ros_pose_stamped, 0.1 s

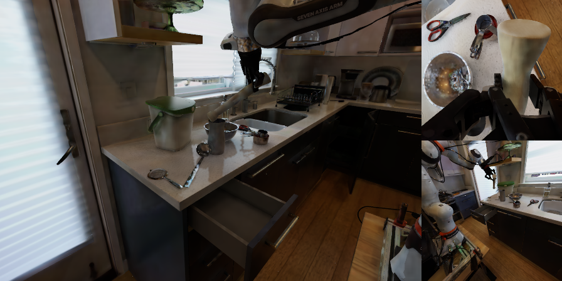R 595 -50 327, 15 -55 -82, -83 38 -41, 34. Camera 173 661 417, 62 -69 -36, -74 -67 1
pose: {position: {x: 0.5947, y: -0.0499, z: 0.3274}, orientation: {x: 0.477, y: -0.826, z: 0.290, w: 0.076}}
gripper: {position: 0.0342}

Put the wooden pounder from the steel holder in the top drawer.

pose: {position: {x: 0.5149, y: -0.0009, z: 0.2625}, orientation: {x: 0.395, y: -0.894, z: 0.209, w: 0.039}}
gripper: {position: 0.0000}
